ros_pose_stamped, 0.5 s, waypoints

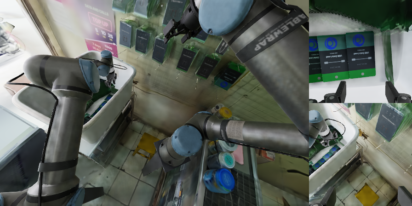R 370 -353 435, 48 3 -88, 2 -100 -2, 88. L 724 -92 -145, 1 -1 -100, 71 -71 1, 59. Camera -59 -40 663, 49 -36 -80, -37 -91 19
right_pose: {position: {x: 0.3695, y: -0.3528, z: 0.4353}, orientation: {x: -0.969, y: -0.010, z: -0.247, w: 0.011}}
right_gripper: {position: 0.0876}
left_pose: {position: {x: 0.7244, y: -0.0924, z: -0.1454}, orientation: {x: 0.924, y: 0.383, z: 0.001, w: 0.006}}
left_gripper: {position: 0.0592}

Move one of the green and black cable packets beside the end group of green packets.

right_gripper: {position: 0.0875}
left_pose: {position: {x: 0.7705, y: -0.1384, z: -0.2470}, orientation: {x: 0.897, y: 0.438, z: 0.027, w: 0.053}}
left_gripper: {position: 0.0596}
